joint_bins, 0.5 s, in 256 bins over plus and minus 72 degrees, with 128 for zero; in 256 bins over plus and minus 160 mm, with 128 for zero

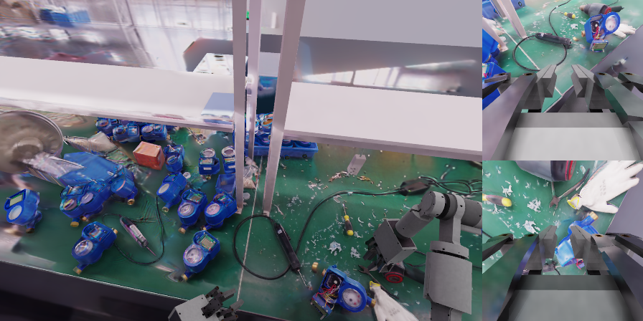R joints 102 -98 -52 -108 -5 115 67, 409 -442 170, 1 0 -100, -100 -4 -1, 21. L joints 108 103 -38 -93 38 36 -25, 301 12 172, 47 -60 -65, -79 -62 0, 24. Torso joints 88. Base. Camera 106 -2 954, 71 -1 -71, 0 -100 1

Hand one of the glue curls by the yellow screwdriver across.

128 128 128 128 128 128 128 73 128 128 128 128 128 128 128 80 128 147 133 129
